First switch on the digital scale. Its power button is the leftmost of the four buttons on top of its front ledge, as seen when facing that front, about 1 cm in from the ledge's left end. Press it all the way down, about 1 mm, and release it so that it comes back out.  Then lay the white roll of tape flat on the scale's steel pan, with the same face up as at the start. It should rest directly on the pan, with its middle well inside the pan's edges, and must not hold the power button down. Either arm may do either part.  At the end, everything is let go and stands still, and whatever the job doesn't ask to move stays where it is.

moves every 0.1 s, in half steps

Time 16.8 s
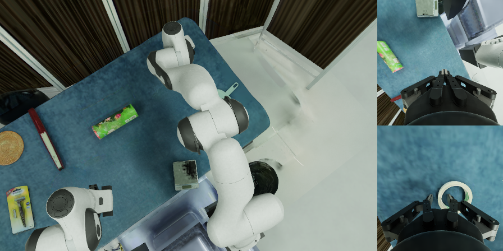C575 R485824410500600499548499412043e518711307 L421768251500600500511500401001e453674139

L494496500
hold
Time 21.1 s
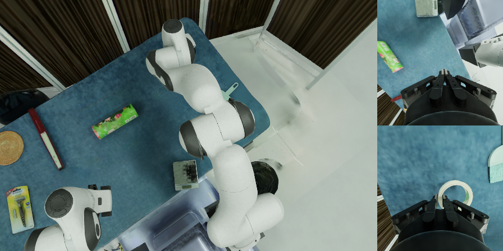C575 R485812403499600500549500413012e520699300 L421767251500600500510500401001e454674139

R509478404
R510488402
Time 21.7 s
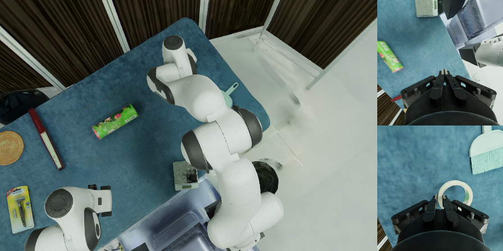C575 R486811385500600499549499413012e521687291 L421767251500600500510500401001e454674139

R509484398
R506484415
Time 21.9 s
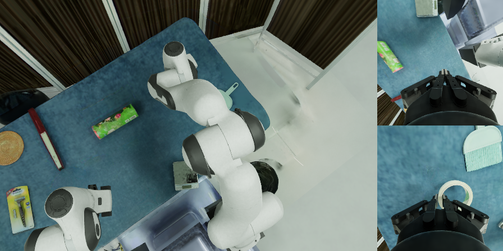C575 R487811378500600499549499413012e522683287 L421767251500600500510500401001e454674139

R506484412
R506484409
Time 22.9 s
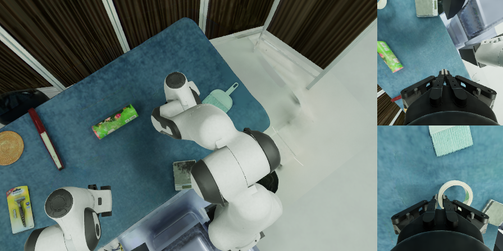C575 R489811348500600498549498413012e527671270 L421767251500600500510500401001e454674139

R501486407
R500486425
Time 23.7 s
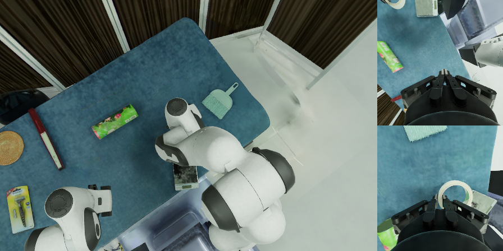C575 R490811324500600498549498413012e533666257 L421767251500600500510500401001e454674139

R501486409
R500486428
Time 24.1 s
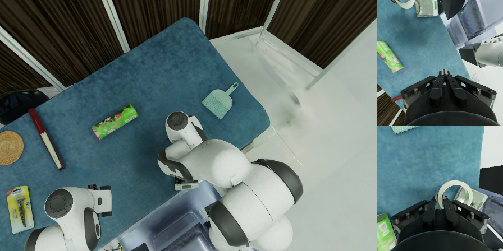C575 R491811312501600498549498413012e536664250 L421767251500600500510500401001e454674139

R499488419
R497488431
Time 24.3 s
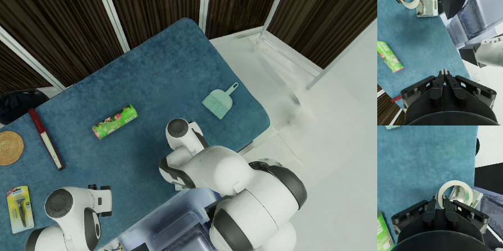C575 R492811306501600498549498413012e538663246 L421767251500600500510500401001e454674139

R496498444
R495506456
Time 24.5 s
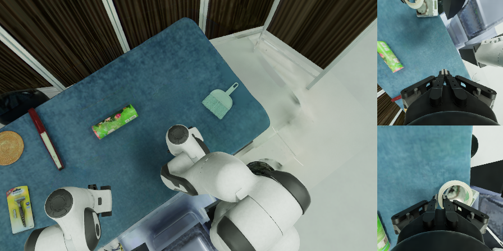C575 R492812302501600499550498413012e539663244 L421767251500600500510500401001e454674139

R494514466
R491516472
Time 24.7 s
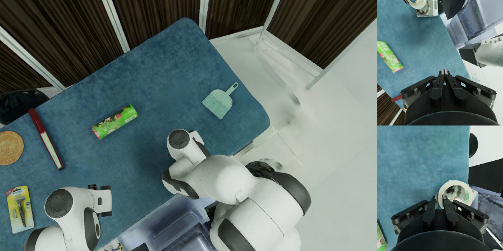C575 R493813299501600499550499413012e540663243 L421767251500600500510500401001e454674139

R488514478
R487512482
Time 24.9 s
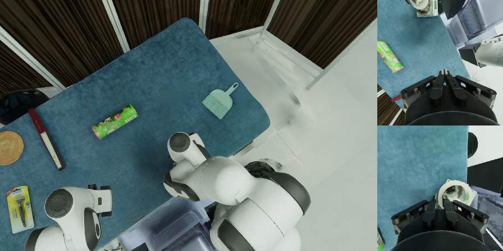C575 R493814297501600500550499413012e539663243 L421767251500600500510500401001e454674139

R487512485
R486512486
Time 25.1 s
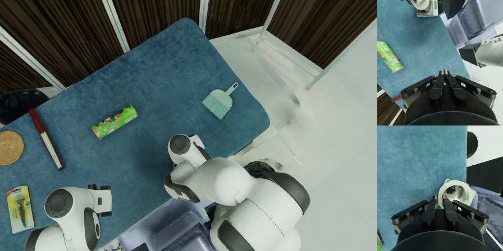C575 R493815296501600500550500413012e539663243 L421767251500600500510500401001e454674139

R486514486
R484514488
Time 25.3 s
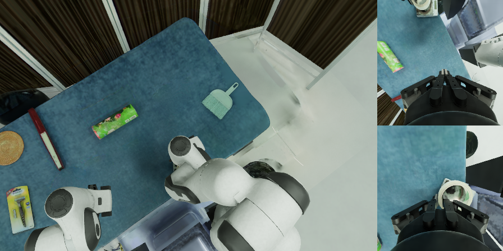C575 R494815295501600500550500413012e539663243 L421767251500600500510500401001e454674139

R483512492
R484508496
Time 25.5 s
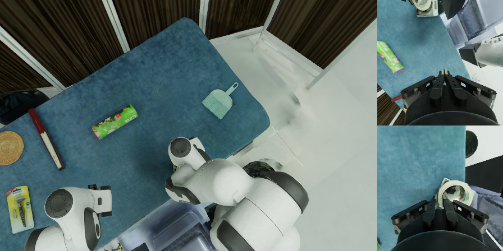C575 R494816294501600500550500413012e539663243 L421767251500600500510500401001e454674139

R483506500
R483504500
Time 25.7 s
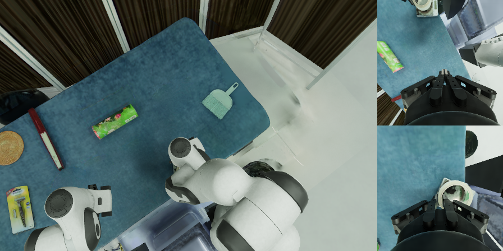C575 R494816294501600500550500413012e539663243 L421767251500600500510500401001e454674139

R483504500
R483504500
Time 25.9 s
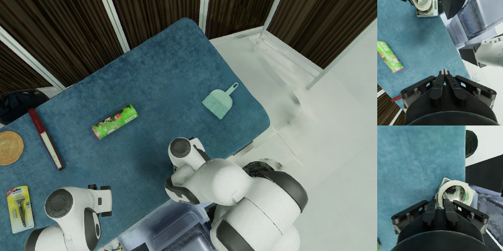C575 R493816294500600500549500413012e538663243 L421767251500600500510500401001e454674139

R484504502
R486502503
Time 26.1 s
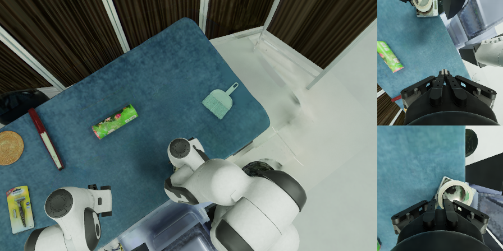C575 R492816294500600500549500413012e538663244 L421767251500600500510500401001e454674139

R490500504
R494500506
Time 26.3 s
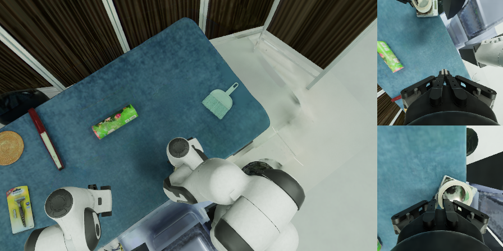C575 R491817294500600500548500412012e537663244 L421767251500600500510500401001e454674139

hold
hold
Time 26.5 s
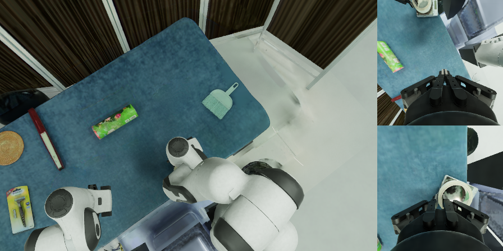C575 R491817294500600500548500412012e537663245 L421767251500600500510500401001e454674139

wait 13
R501504499
R497508497
R497510497
R497516497
R497520497
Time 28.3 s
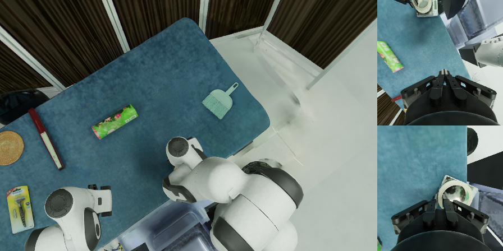C575 R491817294500600499548499412012e536663245 L421767251500600500510500401001e454674139

R496524499
R493524502
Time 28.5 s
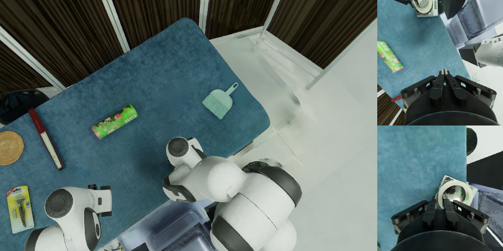C575 R492818294501600499548499412012e536663246 L421767251500600500510500401001e454674139

R492526503
R492526503
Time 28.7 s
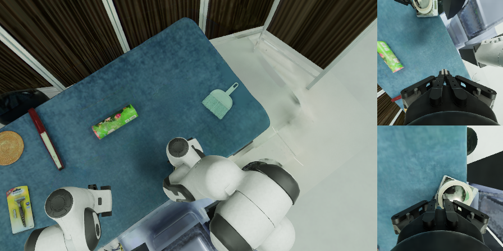C575 R492819293501600499548498412012e535664247 L421767251500600500510500401001e454674139

R492526506
R492526506
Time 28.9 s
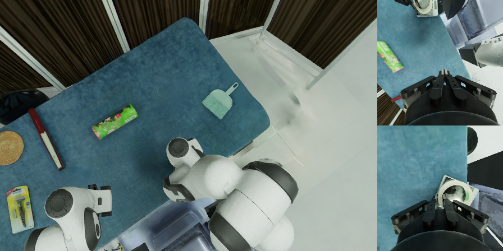C575 R492820293501600499548499412012e534664248 L421767251500600500510500401001e454674139

R500500500500500500490
hold
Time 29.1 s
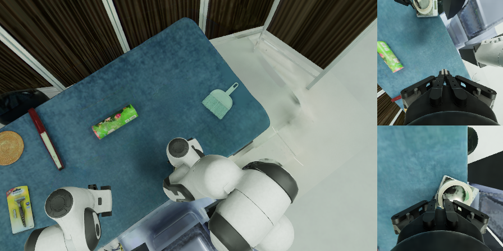C575 R492820294500600499548499412012e534664248 L421767251500600500510500401001e454674139

hold
hold
R500500500500500500531
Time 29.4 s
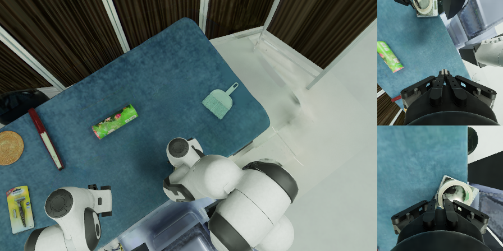C575 R492820294500600499548499412012e534664248 L421767251500600500510500401001e454674139

R500500500500500500531
R500500500500500500530
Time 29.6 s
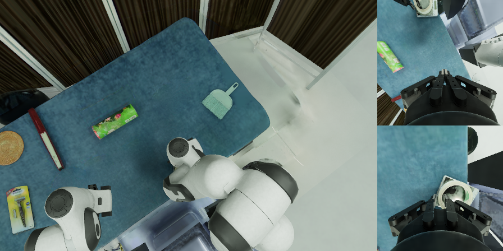C575 R492820294500600499548499412026e534664248 L421767251500600500510500401001e454674139

R499500499500500500521
R499500499500500500511
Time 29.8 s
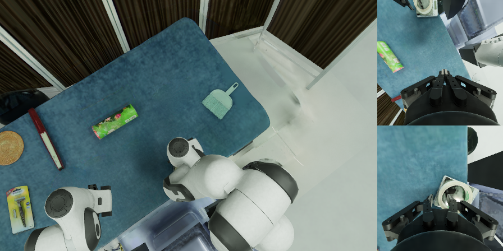C575 R492820294500600499548499412042e534664248 L421767251500600500510500401001e454674139

hold
hold
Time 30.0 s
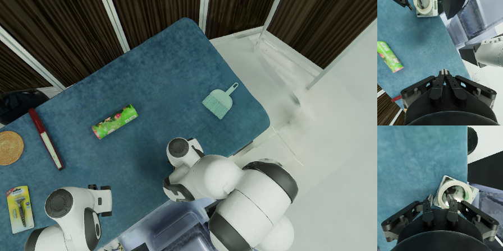C575 R492820294500600499548499412042e534664248 L421767251500600500510500401001e454674139

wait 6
R500452500
R500402500
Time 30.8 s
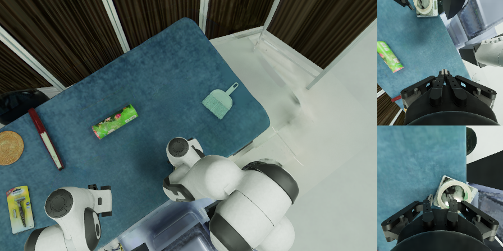C575 R492818293502600497547497412042e536663245 L421767251500600500510500401001e454674139

R497356503
R496326504504498504500
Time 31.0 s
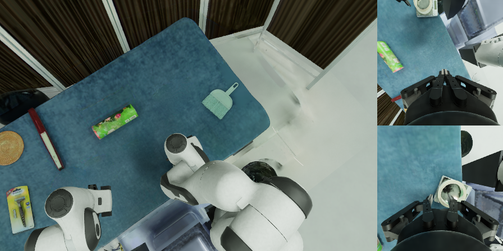C575 R492809294503600496546495412042e543663237 L421767251500600500510500401001e454674139

R497364500506496506500
R501414496506496506500
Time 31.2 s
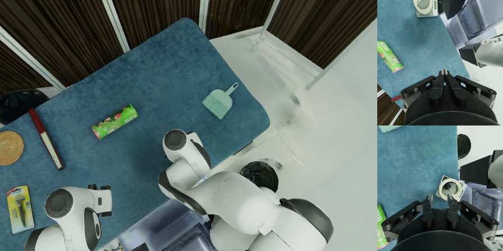C575 R491798295502600498546498411042e551663226 L421767251500600500510500401001e454674139

R504464490504496504500
R505494489
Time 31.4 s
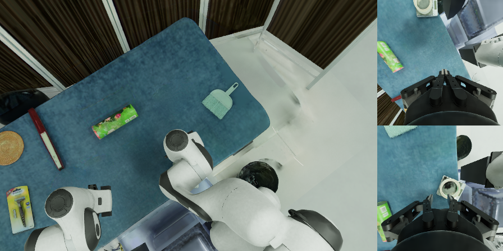C575 R491794295501600500546499411042e555664222 L421767251500600500510500401001e454674139

R503506489
R500506492
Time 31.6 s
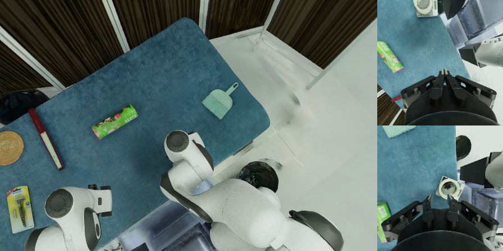C575 R492795294501600499547499412042e555665221 L421767251500600500510500401001e454674139

R497504494
R496502499
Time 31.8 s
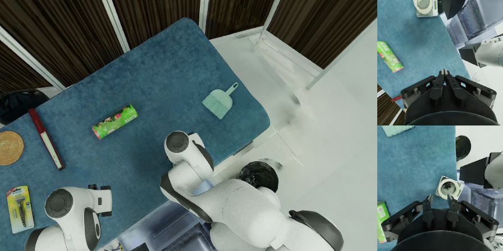C575 R492795293501600499547499412042e555665222 L421767251500600500510500401001e454674139

R496500502
hold
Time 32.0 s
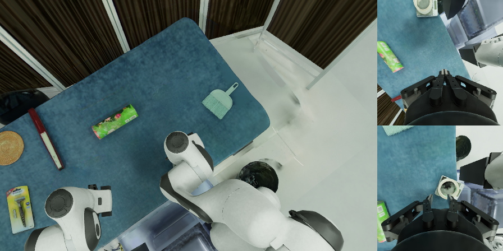C575 R492795293501600499548498412042e555665222 L421767251500600500510500401001e454674139

hold
R497500503
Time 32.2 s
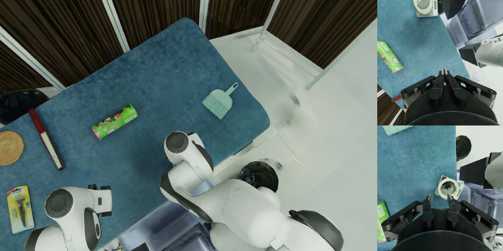C575 R492795293501600499548499412042e555665222 L421767251500600500510500401001e454674139

hold
hold
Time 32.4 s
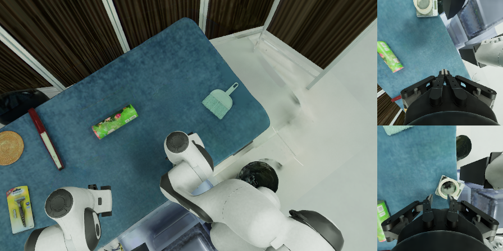C575 R492795293501600499548499412042e555665222 L421767251500600500510500401001e454674139

hold
hold
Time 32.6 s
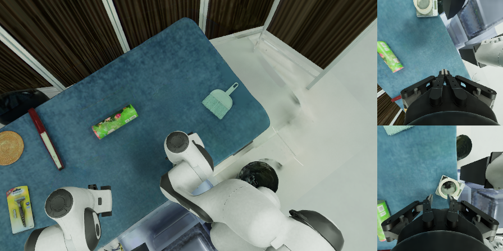C575 R492795294500600499548499412042e555665222 L421767251500600500510500401001e454674139

hold
hold
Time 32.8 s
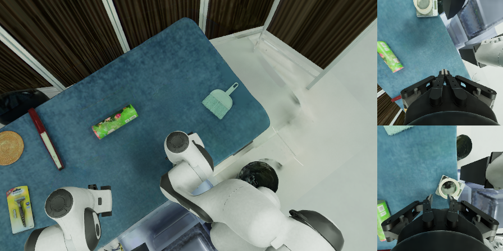C575 R492795294500600499548499412042e555665222 L421767251500600500510500401001e454674139

hold
hold
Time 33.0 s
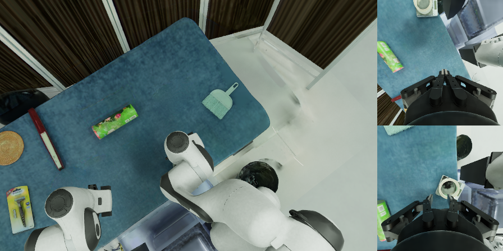C575 R492795294500600499548499412042e555665222 L421767251500600500510500401001e454674139

hold
hold
